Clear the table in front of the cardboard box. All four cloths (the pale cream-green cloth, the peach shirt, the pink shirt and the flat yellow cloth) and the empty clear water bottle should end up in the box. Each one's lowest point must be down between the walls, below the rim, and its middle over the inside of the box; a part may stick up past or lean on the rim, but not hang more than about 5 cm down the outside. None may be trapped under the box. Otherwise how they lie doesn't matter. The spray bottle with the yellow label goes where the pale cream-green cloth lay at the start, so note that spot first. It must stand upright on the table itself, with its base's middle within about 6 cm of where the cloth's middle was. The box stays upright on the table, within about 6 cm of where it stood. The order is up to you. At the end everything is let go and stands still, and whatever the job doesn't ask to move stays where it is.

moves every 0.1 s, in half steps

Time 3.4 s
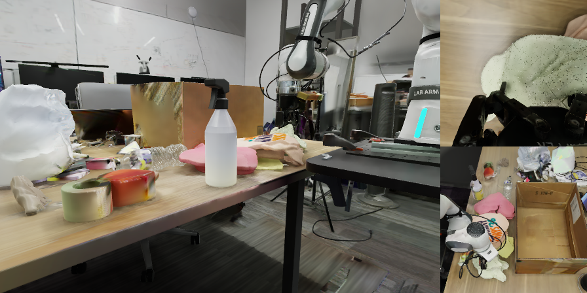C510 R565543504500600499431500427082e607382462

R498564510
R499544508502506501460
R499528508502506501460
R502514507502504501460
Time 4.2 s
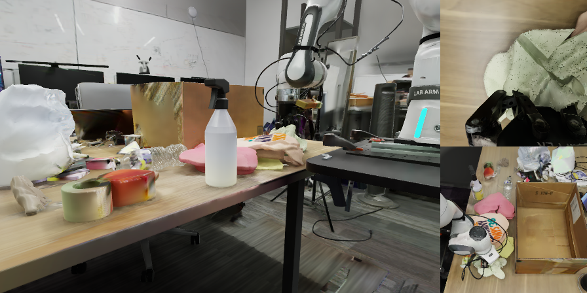C510 R564549505500600499431499428041e603387465

R505496504502504501460
R505494504502504501460
R505492504502502501460
R505490504
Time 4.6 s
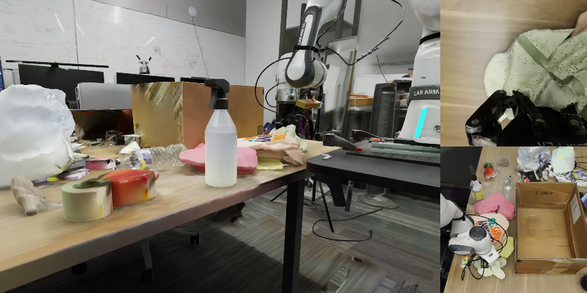C510 R564549505500600499431499428041e603387465

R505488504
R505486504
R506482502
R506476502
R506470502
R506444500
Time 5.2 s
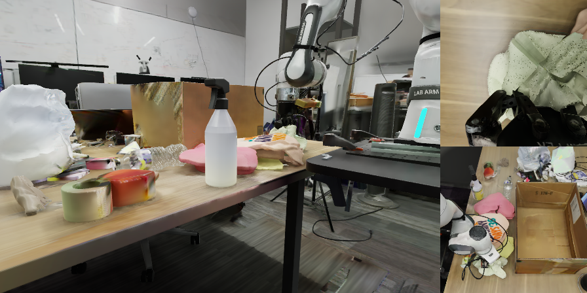C510 R563547506499600500431499428040e604386464

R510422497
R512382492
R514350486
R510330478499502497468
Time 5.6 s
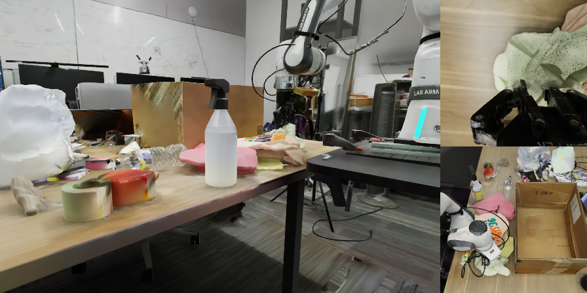C510 R562534508500600501431500428021e610379458

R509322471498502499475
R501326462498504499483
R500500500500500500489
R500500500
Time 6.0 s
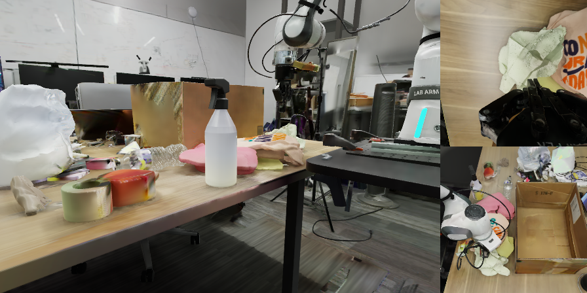C510 R560515508500600502431502427000e620370446

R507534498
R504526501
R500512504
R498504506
